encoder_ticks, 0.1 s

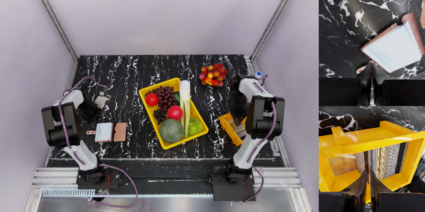R joints -5 107 74 -73 25 59, 248 -372 70, -27 -39 -88, -81 -40 43, 4. L joints 13 100 61 -53 11 47, 255 362 33, 1 -19 -98, -54 -83 15, 0. Camera -172 14 963, 50 1 -86, 0 -100 -1
1989,3260,2888,1222,2329,2716,4,2197,3185,2742,1440,2170,2577,0

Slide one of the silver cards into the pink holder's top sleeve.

1974,3186,2837,1313,2274,2689,0,2197,3185,2742,1440,2170,2577,0
